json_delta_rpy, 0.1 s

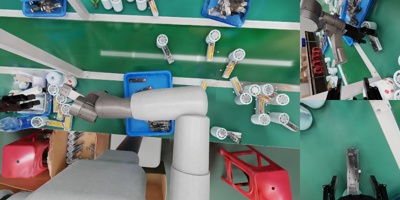R 289 132 55, 12 21 -97, 90 -44 1, 69. L 272 315 245, 32 -81 -50, -40 36 -84, 45. Camera 287 -134 726, 3 2 -100, 7 -100 -2

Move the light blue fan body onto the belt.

{"right": {"position": {"x": -2.1, "y": -4.5, "z": 0.2}, "rotation": {"roll": 0.7, "pitch": -0.6, "yaw": 0.1}, "grip": 1.00}}
